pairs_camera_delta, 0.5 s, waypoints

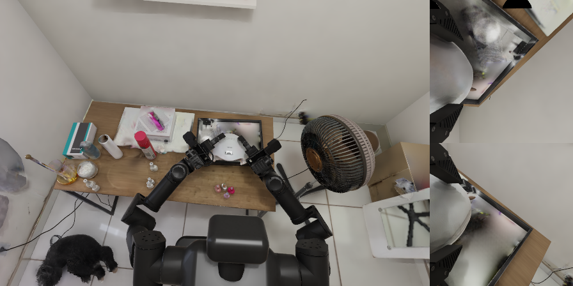R 156 4 1184, -23 -38 89, 56 70 44, 108. L 14 -16 1192, 43 -28 86, 69 -51 -51, 108. Camera 1183, 2 -46 -89

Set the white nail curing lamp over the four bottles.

R: position x=-38 y=+152 z=-81 rotation rx=+1.1 ry=-3.7 rz=-2.6 grip=-6 | L: position x=-10 y=+163 z=-85 rotation rx=+0.1 ry=+1.6 rz=-1.5 grip=-5
